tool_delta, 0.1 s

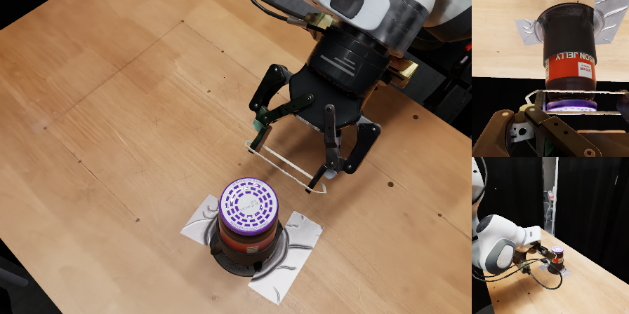R 52 463 223, -48 64 -60, 78 0 -62, 77. Camera 597, 0 89 46, 100 0 0

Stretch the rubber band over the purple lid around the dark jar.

R501499502500500500499
